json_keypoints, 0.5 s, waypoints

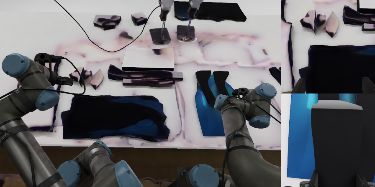R 352 -558 154, 13 2 -99, 12 -99 0, 58. L 376 366 407, 45 -3 -89, -1 -100 2, 88. Camera -122 -23 1083, 55 1 -83, 2 -100 0
{"right": {"points": [336.1, -559.8, 273.0, 347.4, -518.7, 154.2, 357.0, -596.4, 154.1]}, "left": {"points": [321.7, 369.7, 514.6, 375.1, 312.7, 408.8, 376.4, 420.3, 406.2]}}

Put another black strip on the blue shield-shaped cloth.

{"right": {"points": [278.9, -564.8, 159.9, 275.0, -537.5, 40.1, 281.6, -591.0, 39.8]}}
